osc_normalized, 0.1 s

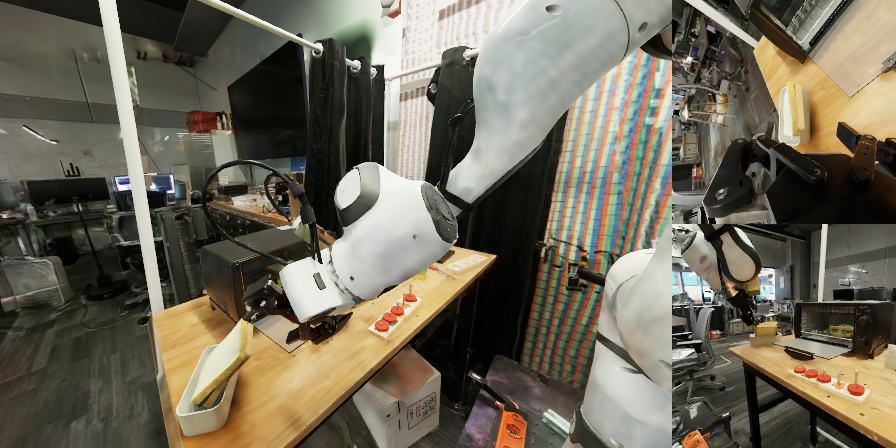R 440 312 153, 72 28 -63, -35 -63 -69, 80. Camera 91 458 421, 72 -65 -24, -68 -73 -4

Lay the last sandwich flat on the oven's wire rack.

[0.037, 0.015, -0.025, 0.000, 0.000, 0.000, -1.00]
